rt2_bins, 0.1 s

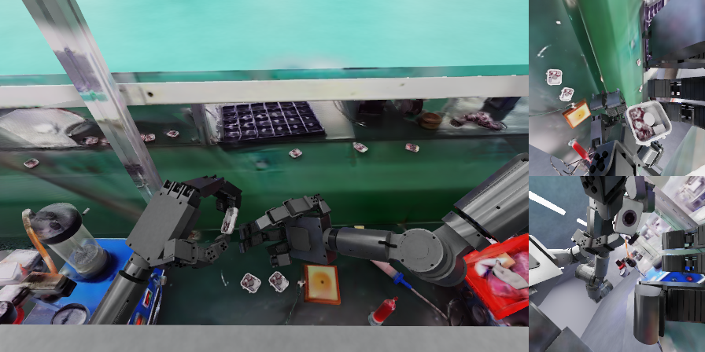R 309 23 295, -27 89 37, -5 -40 91, 66, tips -59 -54 144, -77 -129 143, -53 -149 141, -6 -90 64. L 314 80 328, 11 -69 -72, 98 -5 19, 37, tips -56 86 125, -68 144 127, -34 142 124, -11 105 32. Base. Camera 59 2 755, 66 1 -75, 0 -100 0

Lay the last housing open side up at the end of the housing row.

0 128 128 128 128 128 128 111 128 128 128 128 128 128 128 128 128 128 128 128 139 157 111 149 124 154 185 128 128 128 128 128 128 128 128 128 128 128 128 128 128 128
